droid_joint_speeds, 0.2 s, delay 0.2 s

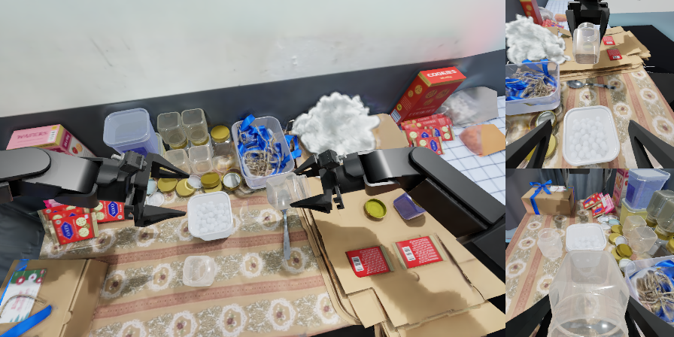R joints -19 36 38 -93 -36 60 21, 422 -65 188, -4 90 -43, 100 4 1, 62. L joints 56 -65 -96 104 41 -33 13, 401 164 221, 5 -90 -42, -100 -5 1, 78. Torso joints 212. Base. Camera 220 24 629, 50 0 -86, -1 -100 0

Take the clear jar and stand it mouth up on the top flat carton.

[-0.33, 0.29, 0.40, -0.19, -0.26, -0.14, 1.10, 0.44, 0.00, -0.01, 0.00, 0.01, -0.02, -0.02, 0.03, 0.21, 0.000, 0.000, 0.000, 0.00]
